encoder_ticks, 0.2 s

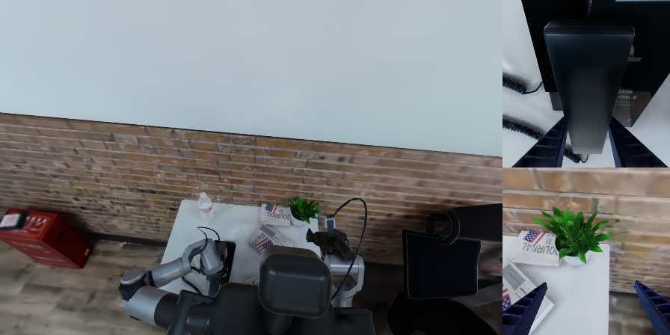R joints -11 -9 -7 -138 -13 86 -92, 445 -232 229, 82 9 -56, 12 -99 2, 103. L joints -22 60 -39 -128 49 88 31, 246 234 51, 9 -1 -100, 0 -100 1, 45. Camera -109 65 1265, 65 4 -76, 10 -100 3
1921,1951,1968,474,1895,3027,1007,103,1801,2732,1601,596,2601,3047,2399,45

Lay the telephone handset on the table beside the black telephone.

1921,1951,1968,474,1895,3027,1007,103,1801,2741,1608,583,2610,3053,2393,0
